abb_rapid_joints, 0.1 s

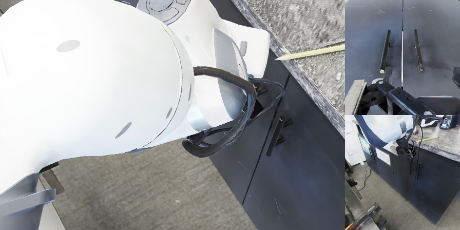R joints -20 55 25 -99 -85 164 69, 696 93 -89, 41 1 -91, -3 100 0, 84. Camera 374 -264 691, 22 42 -88, 88 -47 0
MoveAbsJ [-20.0,55.2,24.7,-99.2,-85.4,164.0,68.6], vmax, fine, tool0;
g_MoveTo 84.0;

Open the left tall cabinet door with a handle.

MoveAbsJ [-16.2,61.8,21.4,-90.6,-91.0,166.1,74.0], vmax, fine, tool0;
g_MoveTo 74.0;
